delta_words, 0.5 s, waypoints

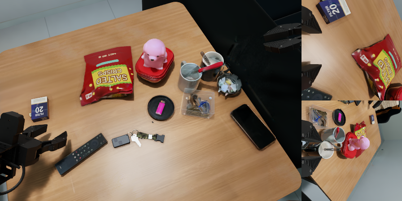R 360 546 459, -80 57 19, 23 -1 97, 30. L -316 718 228, 18 79 59, 95 3 -33, 65. Camera 777, 0 90 43, 100 0 0

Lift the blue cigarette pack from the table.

R right 0 tipaway 0 open 1 L left 60 down 3 away 42 tipaway 9 ccw 24 tipright 2 open 17
